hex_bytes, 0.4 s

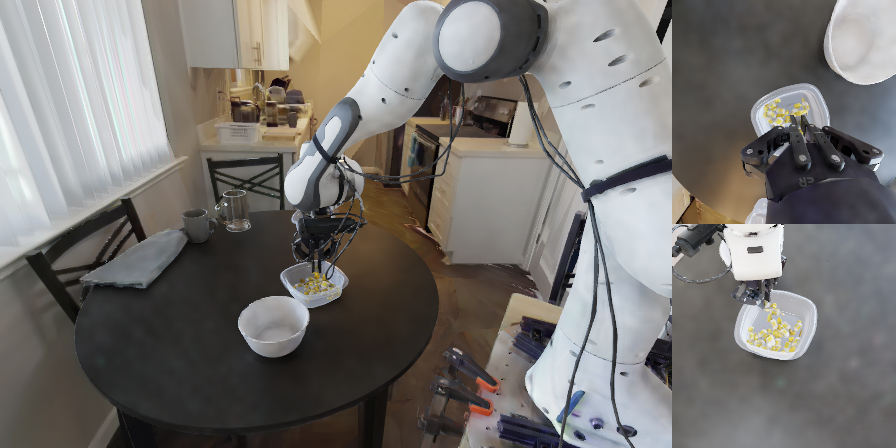R -44 486 769, -1 100 -2, -97 -1 -22, 14. Camera 594, 1 42 91, 100 -2 0

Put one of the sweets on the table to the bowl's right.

8087FD7F2800800800FF0
